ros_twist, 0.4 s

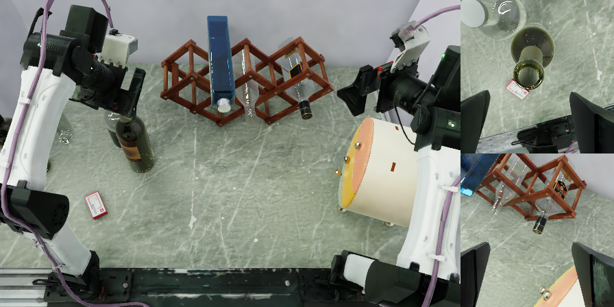R 324 -294 387, 84 44 -32, 46 -89 -1, 86. L 328 228 292, 43 -15 -89, -33 -94 0, 86. Camera -180 -4 949, 51 -3 -86, -1 -100 3

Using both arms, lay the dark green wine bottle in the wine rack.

right_twist: {linear: {x: 0.000, y: 0.000, z: 0.000}, angular: {x: 0.00, y: 0.00, z: 0.00}}
right_gripper: {position: 0.087}
left_twist: {linear: {x: 0.026, y: -0.007, z: -0.058}, angular: {x: 0.00, y: -0.01, z: 0.00}}
left_gripper: {position: 0.086}
